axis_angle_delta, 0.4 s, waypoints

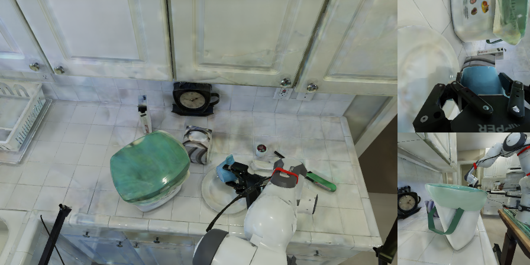R 603 23 113, 35 86 -37, 33 26 91, 78. Camera 62 32 1136, 57 10 -81, 18 -98 0

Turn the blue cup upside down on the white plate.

position: -0.6 0.5 0.6; rotation: 0.50 0.81 -0.30 44.7; gripper: 3.8
